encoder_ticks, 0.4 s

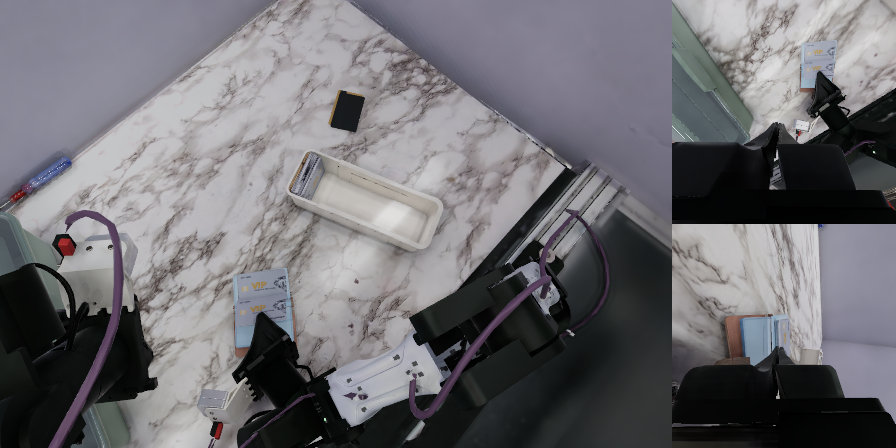R joints 72 125 70 4 62 -27, 281 48 36, 93 0 -38, 36 -28 89, 1. L joints -25 98 108 -76 6 14, 320 152 243, 32 -26 -91, -64 -77 -1, 0. Camera 149 3 752, 21 -22 -95, -72 -69 0
2864,3473,2845,2098,2757,1744,1,1766,3158,3279,1186,2121,2206,0

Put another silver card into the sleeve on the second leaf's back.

2856,3473,2845,2102,2755,1741,0,1766,3158,3279,1186,2121,2206,0
